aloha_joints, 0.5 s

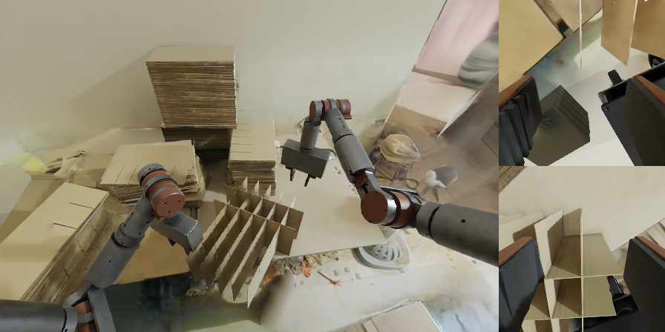R joints -36 100 109 -46 -20 96 34, 730 -182 286, 1 0 -100, -48 -88 0, 47. L joints -106 -105 128 -112 0 132 -24, 478 190 284, 0 -1 -100, -48 -88 1, 47. Torso joints 368. Base. Camera 155 -1 919, 71 0 -70, 0 -100 0
[-1.848, -1.836, 2.235, -1.953, 0.009, 2.301, -0.415, 0.65, -0.637, 1.742, 1.908, -0.797, -0.345, 1.668, 0.597, 0.66, 0.368, 0.000, 0.000, 0.000]

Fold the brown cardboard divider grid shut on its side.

[-1.845, -1.836, 2.235, -1.948, 0.010, 2.292, -0.415, 0.65, -0.638, 1.740, 1.907, -0.789, -0.342, 1.659, 0.600, 0.65, 0.365, 0.000, 0.000, 0.000]
